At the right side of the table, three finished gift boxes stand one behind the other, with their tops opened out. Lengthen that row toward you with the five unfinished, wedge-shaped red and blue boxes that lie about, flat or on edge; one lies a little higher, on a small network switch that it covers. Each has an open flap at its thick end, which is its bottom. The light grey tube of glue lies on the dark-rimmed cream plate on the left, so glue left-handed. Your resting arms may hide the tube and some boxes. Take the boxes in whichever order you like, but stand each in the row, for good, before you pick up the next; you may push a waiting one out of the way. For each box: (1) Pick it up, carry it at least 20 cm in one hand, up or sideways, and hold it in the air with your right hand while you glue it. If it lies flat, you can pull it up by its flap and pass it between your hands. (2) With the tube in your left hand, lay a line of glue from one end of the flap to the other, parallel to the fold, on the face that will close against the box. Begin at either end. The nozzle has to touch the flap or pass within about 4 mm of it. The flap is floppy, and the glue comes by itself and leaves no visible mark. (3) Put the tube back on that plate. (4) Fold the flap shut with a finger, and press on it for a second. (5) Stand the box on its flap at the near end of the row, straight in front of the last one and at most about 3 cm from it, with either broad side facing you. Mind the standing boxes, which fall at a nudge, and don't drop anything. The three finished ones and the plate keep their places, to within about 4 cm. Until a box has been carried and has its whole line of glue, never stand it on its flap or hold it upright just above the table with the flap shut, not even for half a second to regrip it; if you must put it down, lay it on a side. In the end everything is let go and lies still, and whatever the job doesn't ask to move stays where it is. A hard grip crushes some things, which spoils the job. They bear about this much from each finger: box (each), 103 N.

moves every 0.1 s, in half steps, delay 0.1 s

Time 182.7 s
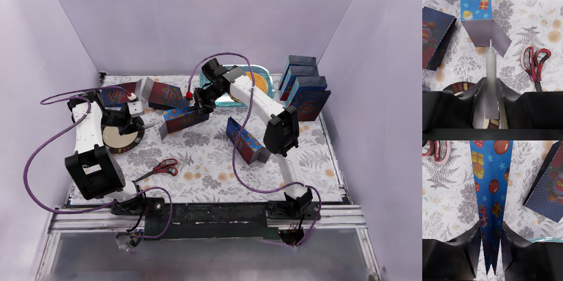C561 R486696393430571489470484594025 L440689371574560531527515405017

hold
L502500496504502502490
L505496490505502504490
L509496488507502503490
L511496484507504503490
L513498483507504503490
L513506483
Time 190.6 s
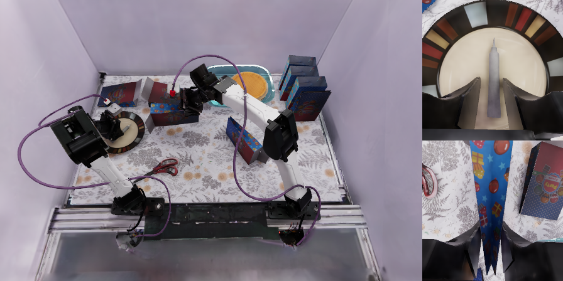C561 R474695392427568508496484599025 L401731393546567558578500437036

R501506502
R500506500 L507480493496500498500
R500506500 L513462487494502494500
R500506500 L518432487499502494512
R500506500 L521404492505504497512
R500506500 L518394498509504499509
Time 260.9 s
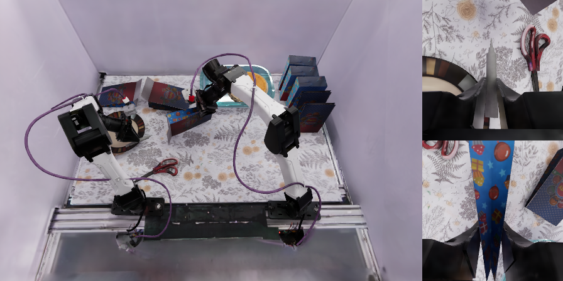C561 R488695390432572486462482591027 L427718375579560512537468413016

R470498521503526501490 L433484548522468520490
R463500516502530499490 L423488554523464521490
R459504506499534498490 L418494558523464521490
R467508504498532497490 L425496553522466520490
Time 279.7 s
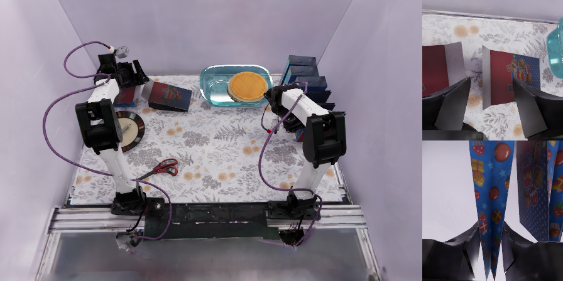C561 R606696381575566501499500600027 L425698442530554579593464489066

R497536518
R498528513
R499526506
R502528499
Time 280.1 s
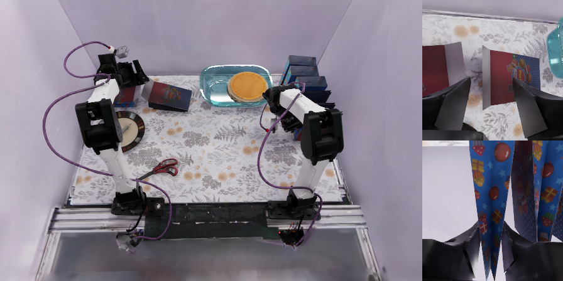C561 R606699384574567503499497600027 L425698442530554579593464489066

R501530494
R502532492
R501530494
R500530493
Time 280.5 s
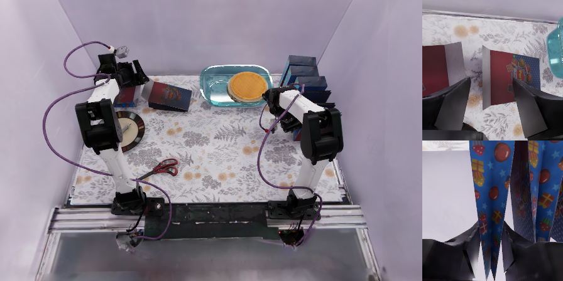C561 R606701384574567503499497600027 L425698442530554579593464489066

R502532492
R502526492
R502522492
R501516494
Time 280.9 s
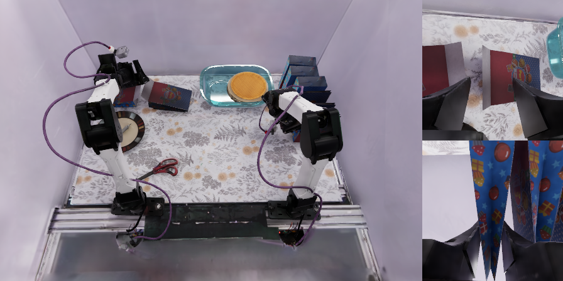C561 R606703384574567503499497600027 L425698442530554579593464489066

R502516492
R502514492494498499490
R502514492494498499490
R500512493494498499490
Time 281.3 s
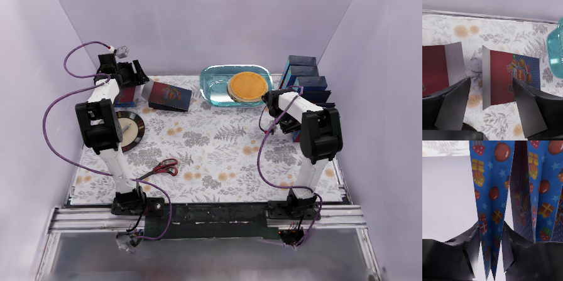C561 R606704384574567503499497600027 L425698442530554579593464489066

R501508497
hold
hold
hold
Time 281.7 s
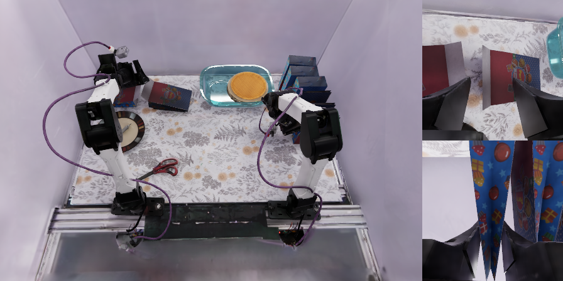C561 R606705383575567502498499600027 L425698442530554579593464489066

R500500500500500500522
R500500500500500500522
R500500500500500500521
hold
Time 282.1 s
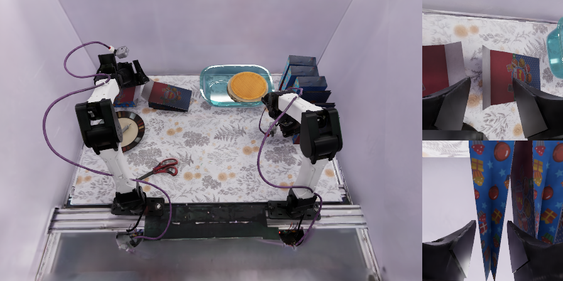C561 R606705383575567502498499600047 L425698442530554579593464489066

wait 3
R493492497
R487484494
R477476493
R472468493500500500500
R461460498504498500500
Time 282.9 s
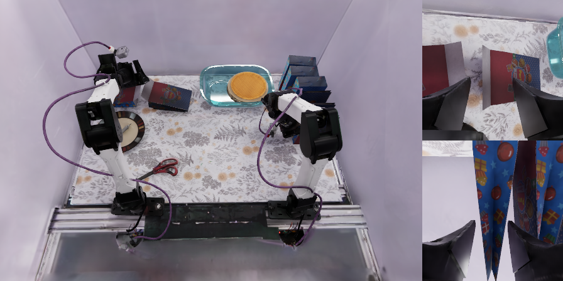C561 R606705382575566501498500600047 L425698442530554579593464489066

R459456502507496500500
R460454499507496500500
R462450495507498500500
R450440495511496503500
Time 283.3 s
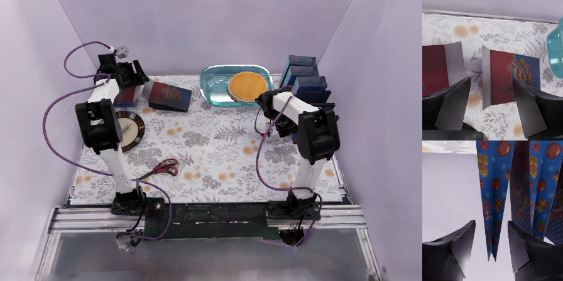C561 R600701383575566504495500600047 L425698442530554579593464489066

R437434494513494506500
R427434500514494519509
R422434506514496531509
R434444510512504547512
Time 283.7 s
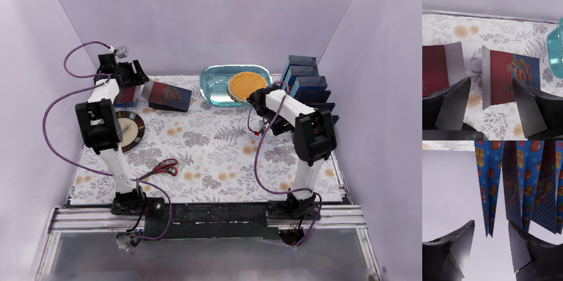C561 R590695385572568510489496599056 L425698442530554579593464489066

R445452510509508553507
R455466507505508558509
R458472507502506560506
R463476509501506563507
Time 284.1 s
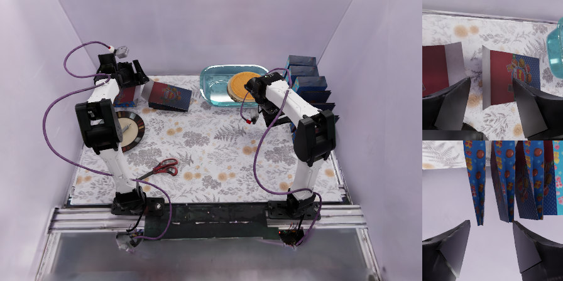C561 R583691388555583512494489599066 L425698442530554579593464489066

R463474513502504564500
R463474513503502562500
R462474511502500557500
R465476508503500547500
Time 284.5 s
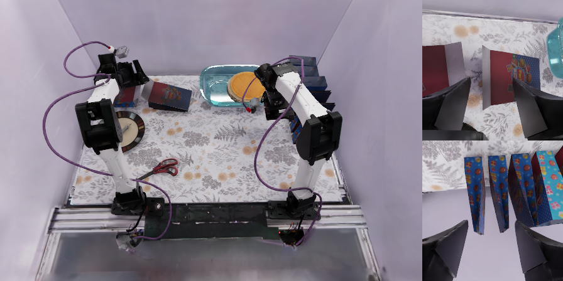C561 R580689391533594511501488599069 L425698442530554579593464489066

R466476509505500546500
R468474513505500546500
R472472515506500543500
R477472516507502538500
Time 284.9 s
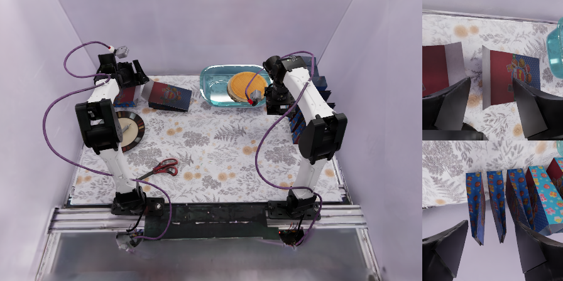C561 R579688393518598512504487599069 L425698442530554579593464489066

R477482509505500527500
R479488504503498520500
R479490504501498513500
R483488503502498511500
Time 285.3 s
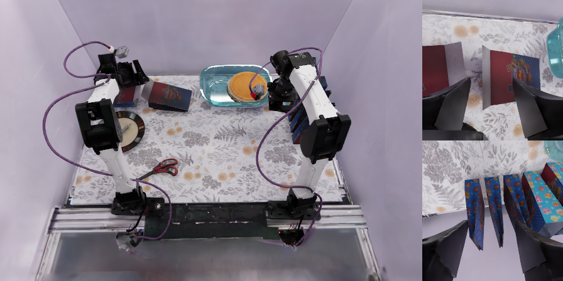C561 R578686394509599513506486599069 L425698442530554579593464489066

R483488503504498510500
R486488504504498510500
R488488503502498508500
R490488504503500505500
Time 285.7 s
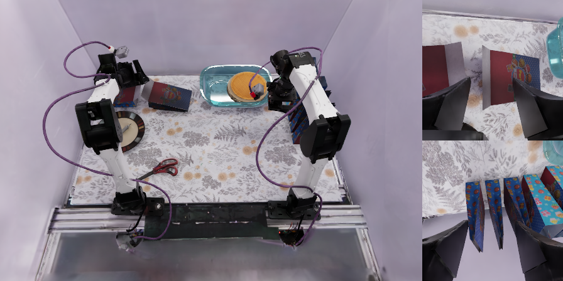C561 R577686394506599513506486599069 L425698442530554579593464489066

R496494500
hold
hold
hold
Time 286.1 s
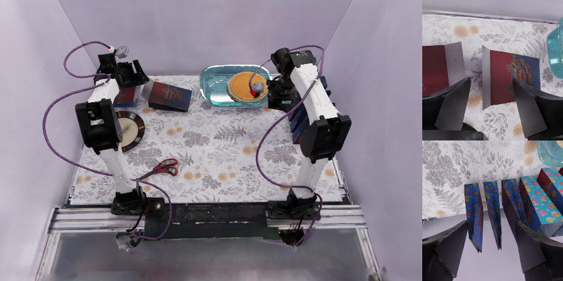C561 R576685395504599515506485599069 L425698442530554579593464489066

L503510517504498507500
L505518535509496511495
L514542545511496514500
L526564550511498514500
L527574544506498513500
L522578531501498509500
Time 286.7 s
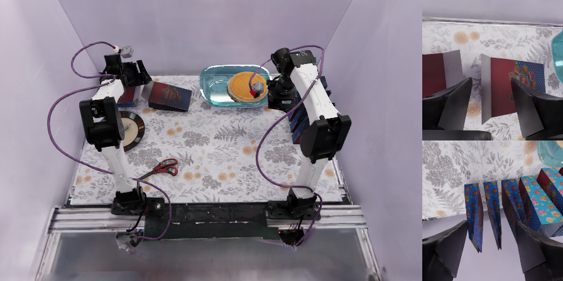C561 R576685395504599515506485599069 L428702447528552581594468488061

L506560517500496507500
L498542508
L495528503
L496524500
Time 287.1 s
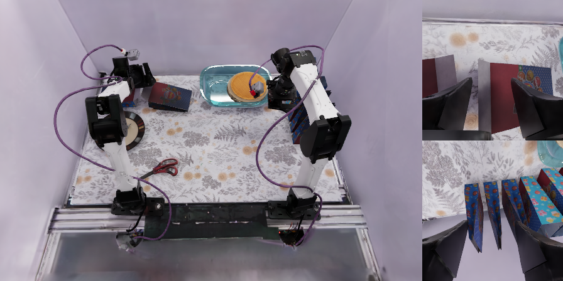C561 R576685395504599514506486599069 L430707451526552581595471488061

L498526497
L500528496
L500526496497500502460
L501520497498500501460
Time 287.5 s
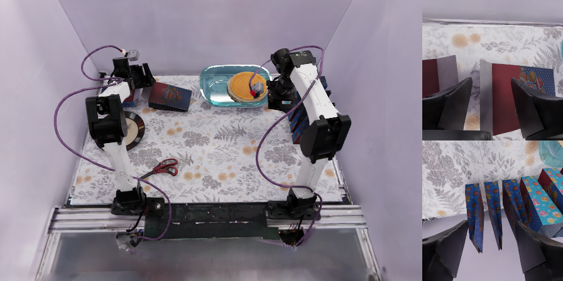C561 R576685395504599514506486599069 L430709451525552582595471489056

L500510500500500500460
L502506499500500500478
L502500499500502500481
L502500499500502500493
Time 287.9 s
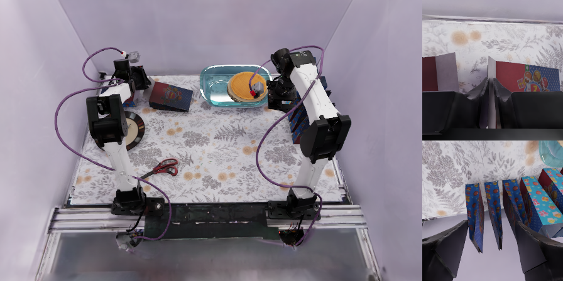C561 R576685395504599514506486599069 L430710451525552582595471488002

L496502498
L496502498
L496502498
L500490493494500499499
L502478487490500499499
L508446486490500499499
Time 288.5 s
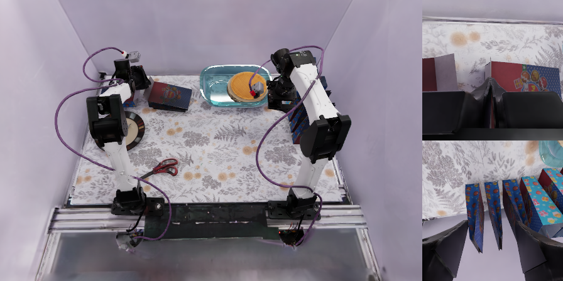C561 R576685395504599514506486599069 L430710451525552582595471488002

L510418486491498501499
L519388488
L527364490
L536348490
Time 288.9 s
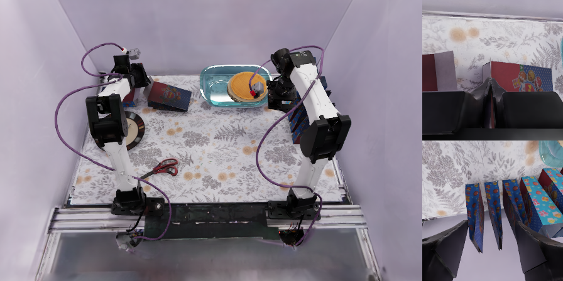C561 R576685395504599514506486599069 L432705450525558578595471491002

L541340486508498498499
L543346483506496499499
L548356480505494497499
L552362477502494496499
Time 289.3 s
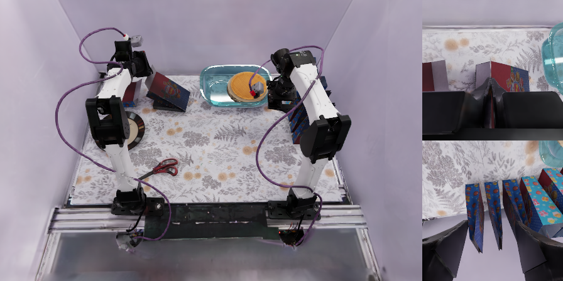C561 R576685395504599514506486599069 L437690450525557578596473489002

L556364477502494496499
L556366477505494497499
L556372477507494496499
L551396480504496495499
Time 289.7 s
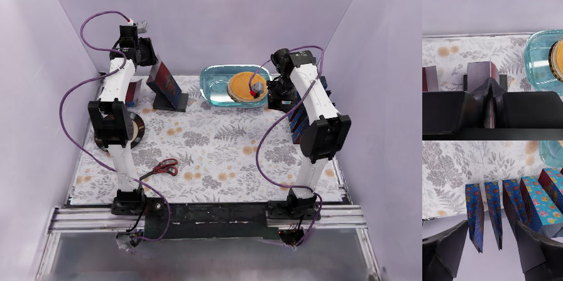C561 R576685395504599514506486599069 L447674450526555579596473488002

L546412483504496495499
L526440489502494496499
L512474493500494496499
L500494493495494496499
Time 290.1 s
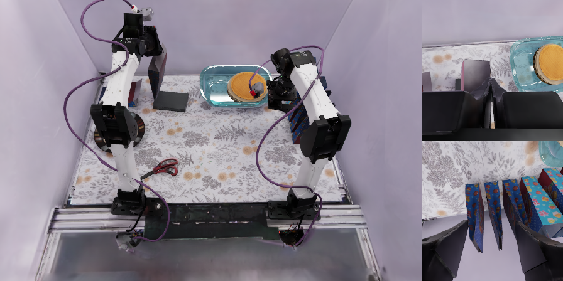C561 R576685395504599514506486599069 L454661448526552582595474486002

L498494497497494495499
L498492497500496496499
L499486498500496496499
L499484498
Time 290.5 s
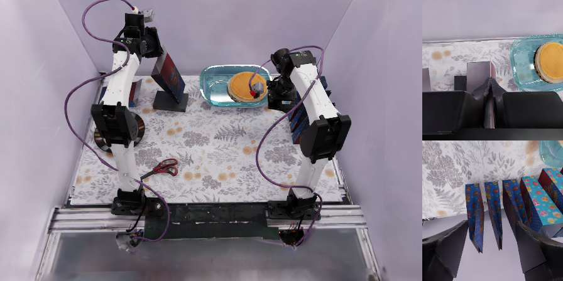C561 R576685395504599514506486599069 L454663447526554580595473488002

L500484500
L500486500
L500492500
hold
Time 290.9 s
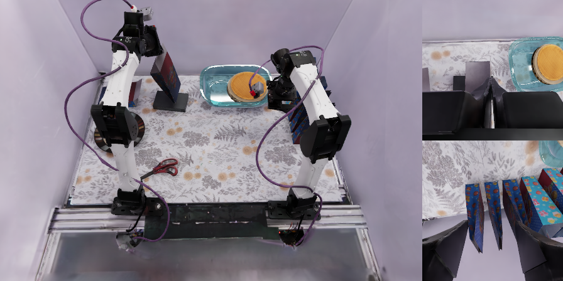C561 R576685395504599514506486599069 L454661447525553581595472489002

hold
hold
hold
hold
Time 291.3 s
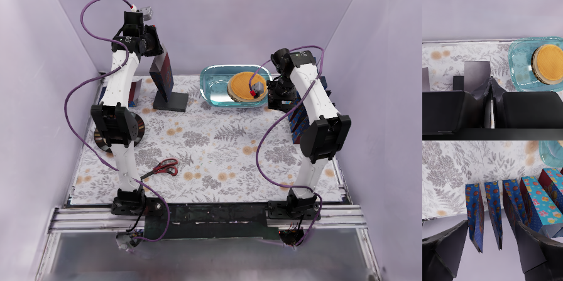C561 R576685395504599514506486599069 L454661447525553581595472489002

hold
hold
hold
hold
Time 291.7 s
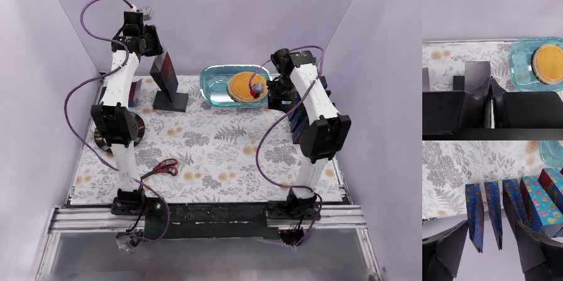C561 R576685395504599514506486599069 L454661447525553581595472489002

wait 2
R486502504498500513500 L514486510511506498499
R474504507499500524500 L525470522522514498499
R465498515501500539500 L540452523534522498499
R464492525504502549500 L554440519544530499499
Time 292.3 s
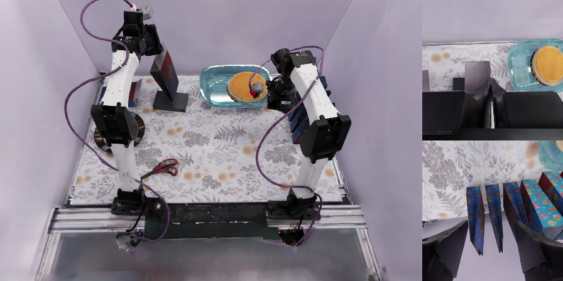C561 R574686394498599513507488599069 L455658449527548583595472485002

R464482534506502555500 L563436503548538501499
R462476538506500560500 L570414487553540502499
R459476540507498561500 L572388476561544500499
R457484536503496562500 L574374468567544498499
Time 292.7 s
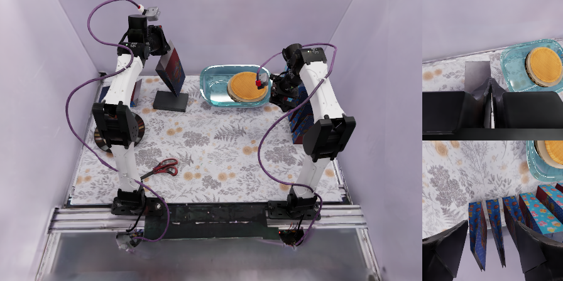C561 R572683397474595516515487598069 L463658451540537584591475468002

R455486534501494563500 L578384463565546495499
R457480536502494564500 L584402460561548493499
R457478536502494564500 L587420458556550491499
R458474535503496566500 L589432454552550489499
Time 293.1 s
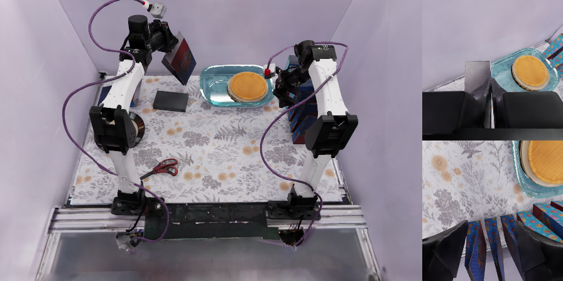C561 R569681402451585517519491598069 L473648448557516581582481446002

R458470535503496566500 L590438447549550488499
R458466535502496567500 L590438440550552486499
R460462541503498566500 L590442433546554483499
R460460541503498569500 L588448429545554482499
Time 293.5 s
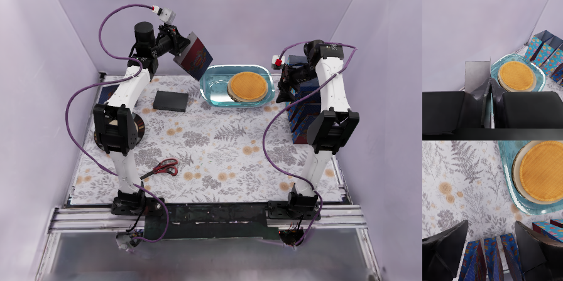C561 R566679406433571518522496597069 L484647444571502570570487429002

R461458540502498567500 L585460429541554482499
R462454542503500569500 L584478430537554484499
R465454543502500564500 L581498433534554486499
R467454542501500563500 L579520435531554490499
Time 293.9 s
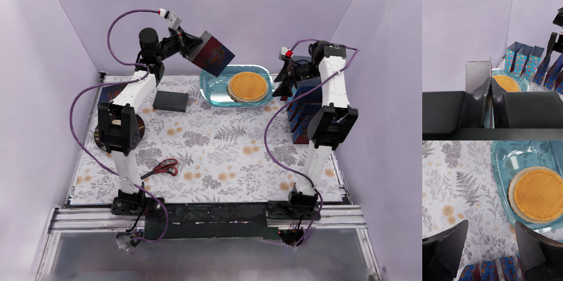C561 R562675411415549519523504597069 L497640435587482546547499412002

R477458540504500552500 L573532436528550492499
R486464534506500541500 L562532436527544495499
R493468528506500529500 L545524444524536497499
R496472521506498522500 L535520450522528498499
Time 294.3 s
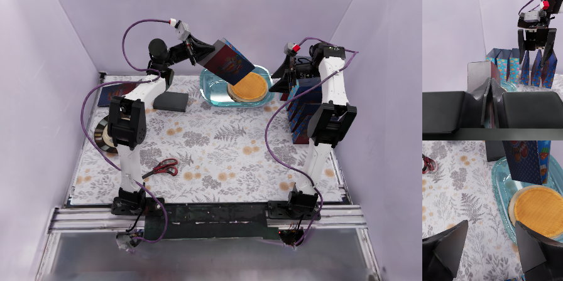C561 R560673414408535519523509597069 L507644429593475526528508405002

R496480517506498517500 L526522458518522498499
R497486514504498514500 L523522465513518499499
R498492508501498513500 L522526470509516499499
R498494508500498512500 L519526474506514501499
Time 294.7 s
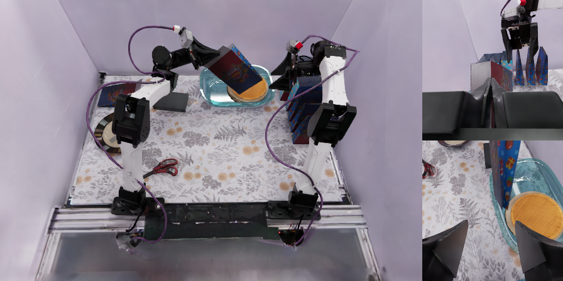C561 R559670415407530520523507597069 L511645423595472512518520404002

R500494507501500509500 L515524482501510502499
R500496504501500506500 L513522483499508503499
R498494501 L511522484498508501499
R497496499 L513524483498508501499
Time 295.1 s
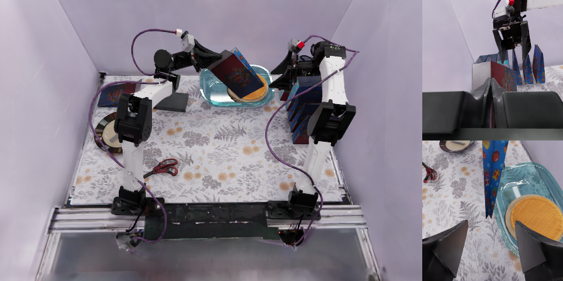C561 R559670417405526519522508597069 L512647421596472507513524404002

L512528485498506501499
L510526489495504503499
L507524493494504501499
L505524497492502502499
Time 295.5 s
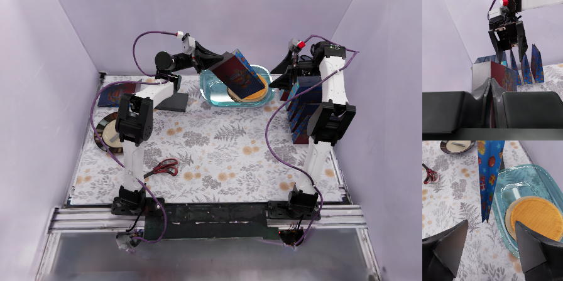C561 R559670417405526519522508597069 L513647419596472503511526404002

L503524498491502501499
R500496496 L504524500489500502499
R500494496 L504522500491500501499
R500494496 L504518500492500502499
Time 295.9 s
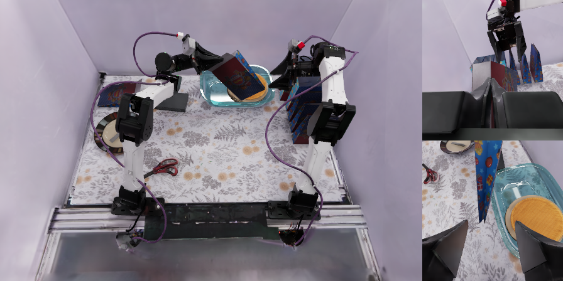C561 R559671417405526519522509597069 L513649419596472503510525404002

R501490497 L503506501
R501492497
R501492497
R499494498
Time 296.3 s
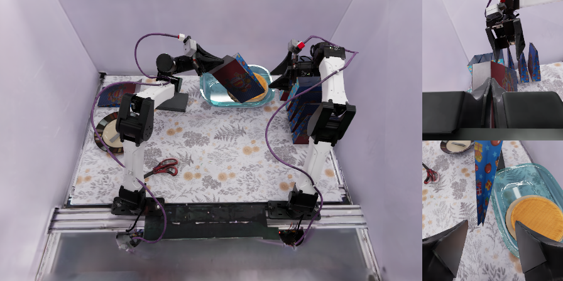C561 R559671417405526519522509597069 L514650419596473503510523403002

R500494500
hold
L498496501
L497494499
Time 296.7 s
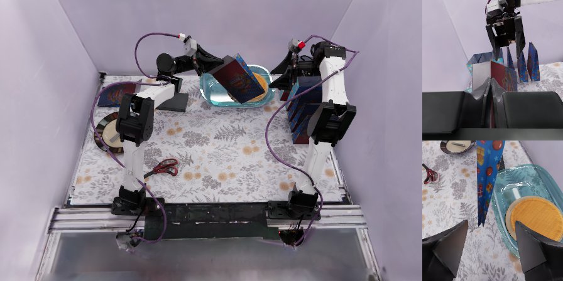C561 R559670416405526520522508597069 L514651419596473504510522403002

L497494499
L497494499
L497494499
R500506500 L497494499
